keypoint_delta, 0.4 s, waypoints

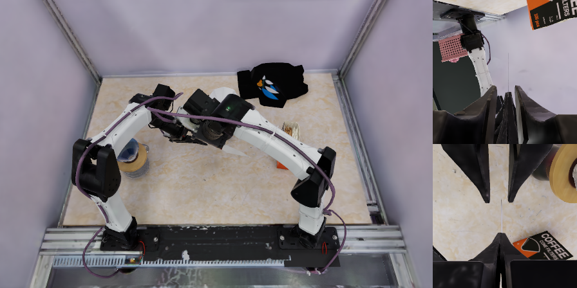R -29 718 413, -25 91 34, 38 -23 90, 0. L -70 752 437, 78 59 -18, 38 -23 90, 20. Camera 955, -3 87 49, 100 4 0

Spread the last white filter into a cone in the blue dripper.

R500500500 L503501500501498505498501497
